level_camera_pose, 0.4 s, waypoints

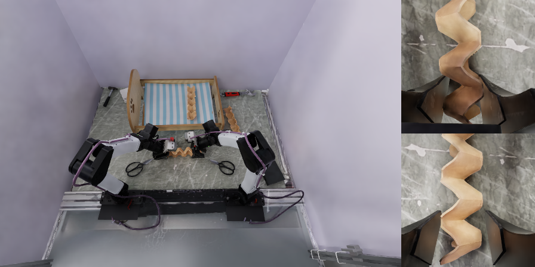R 12 948 442, -78 61 -10, -13 -1 99, 62. L -130 954 425, 67 74 6, 4 6 -100, 42. Camera 974, 5 86 51, 100 -6 0
R503737361422561490487499599062 L468739356567574506504506400042

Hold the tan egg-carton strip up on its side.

R503738361422562491487498599062 L468739356567574506503505400040
